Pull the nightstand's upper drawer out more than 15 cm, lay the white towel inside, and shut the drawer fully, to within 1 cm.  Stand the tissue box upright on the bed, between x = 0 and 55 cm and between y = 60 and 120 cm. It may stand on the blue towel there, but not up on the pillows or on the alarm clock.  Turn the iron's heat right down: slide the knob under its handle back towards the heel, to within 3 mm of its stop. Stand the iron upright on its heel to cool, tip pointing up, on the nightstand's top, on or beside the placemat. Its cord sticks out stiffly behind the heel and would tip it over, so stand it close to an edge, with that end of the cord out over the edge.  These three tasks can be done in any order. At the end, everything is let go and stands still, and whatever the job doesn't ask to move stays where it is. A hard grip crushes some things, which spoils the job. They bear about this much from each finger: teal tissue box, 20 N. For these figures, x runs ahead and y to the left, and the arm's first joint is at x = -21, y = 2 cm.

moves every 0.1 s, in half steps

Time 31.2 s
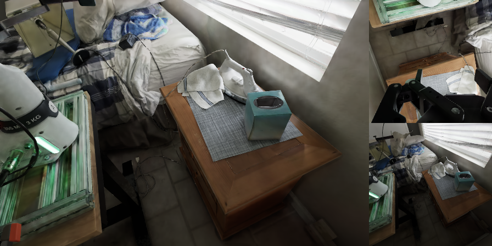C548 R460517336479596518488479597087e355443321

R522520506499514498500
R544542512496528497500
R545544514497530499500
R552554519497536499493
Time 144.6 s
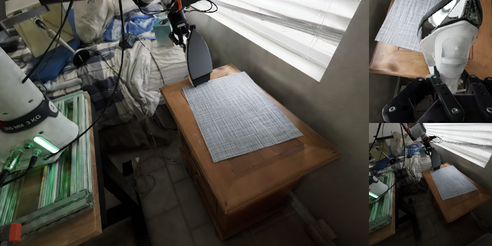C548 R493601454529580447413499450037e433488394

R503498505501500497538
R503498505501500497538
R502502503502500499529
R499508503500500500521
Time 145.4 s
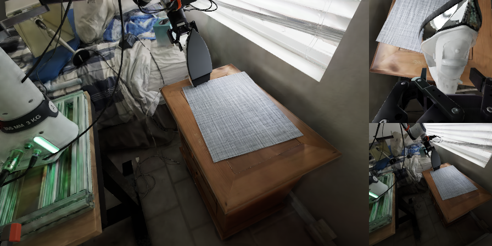C548 R493600454529580447413499450074e433487393

R503506505
R503506505
R503506505
R503506505
R504504507
R497482520
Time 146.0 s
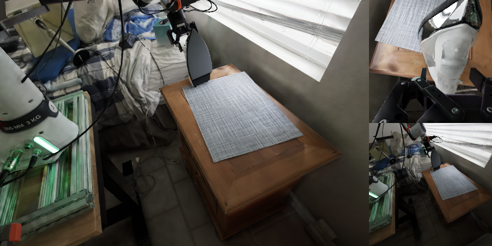C548 R492601454529580447413499450074e433487393

R489460534
R480440546
R473426545
R470410537
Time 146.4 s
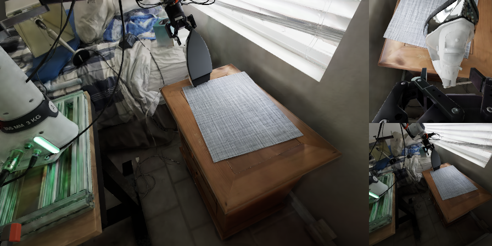C548 R491596461531580449414501450074e431487395

R471398530
R479378519495500503513
R483360510496500505513
R488392500494498506511
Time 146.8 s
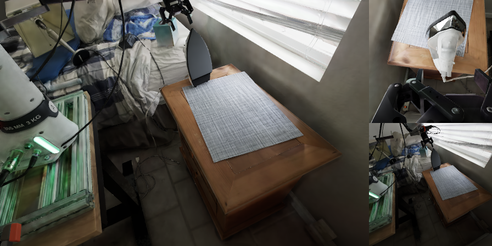C548 R488579467532580449413503451087e427484396

R491428491495498507500
R492466486495498507500
R491488484494498506500
R493494483494498506500
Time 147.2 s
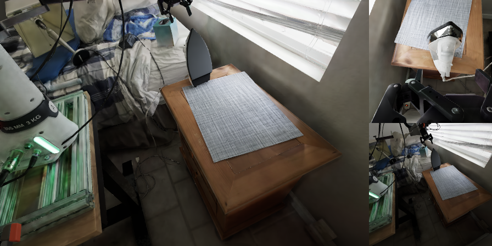C548 R488574468531580450413503451088e426481395

R493494483494498506500
R495494487496498505500
R497494490
R499492494
